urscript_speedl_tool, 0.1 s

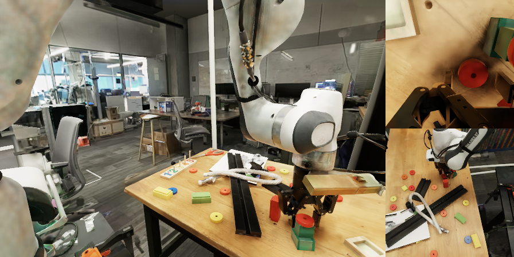R 283 360 433, 0 100 0, -100 0 -1, 54. Camera 375, -1 22 98, 100 3 0

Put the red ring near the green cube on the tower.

speedl(in_tool([0.000, 0.000, 0.000, 0.00, 0.00, 0.00]), a=5)
rq_move(98)
